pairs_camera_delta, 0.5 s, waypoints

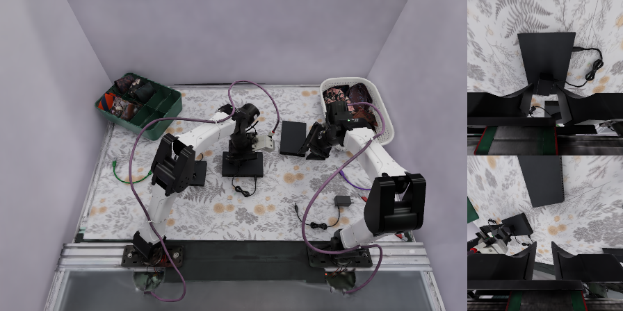R 249 -9 963, -27 14 95, 85 51 17, 32. L 19 6 1041, 26 51 82, -3 85 -52, 53. Camera 950, -2 -52 -85

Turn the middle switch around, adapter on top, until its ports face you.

R: position x=+0 y=+0 z=+0 rotation rx=-0.1 ry=+0.2 rz=+0.0 | L: position x=-1 y=-17 z=-27 rotation rx=+0.2 ry=+0.1 rz=+0.2
